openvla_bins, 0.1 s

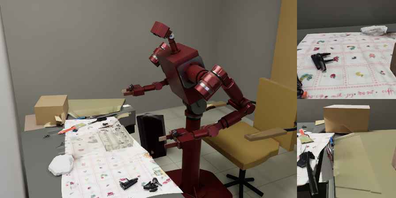R -187 -49 2245, -95 18 -26, -31 -33 89, 74. L 80 222 1497, -95 17 -27, -31 -32 89, 74. Base. Camera 869, 0 -94 -34

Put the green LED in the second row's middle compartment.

128 128 128 128 128 128 254 128 128 128 128 128 128 255 131 131 128
